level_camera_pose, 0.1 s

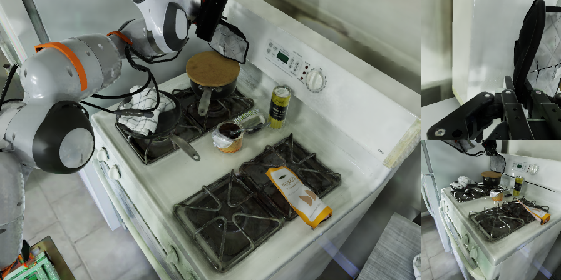R 34 563 955, 56 58 60, -40 82 -42, 10. Camera 863, 0 77 64, 100 0 0
R509641489556558560460582458010

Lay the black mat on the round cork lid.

R502645483555561557458579456000
